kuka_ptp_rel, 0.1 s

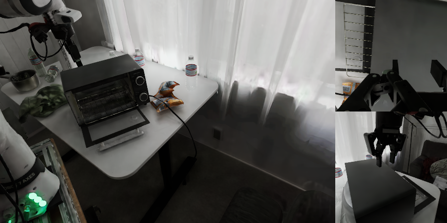R joints 5 -20 42 -141 13 129 39, 311 341 283, 6 2 -100, -1 100 2, 52. Camera 174 -564 653, 41 66 -63, 81 -58 -7

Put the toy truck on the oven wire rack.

PTP_REL {A1 0.95, A2 6.89, A3 1.55, A4 5.16, A5 -6.96, A6 -1.14, A7 5.22}
GRIP(52.1)
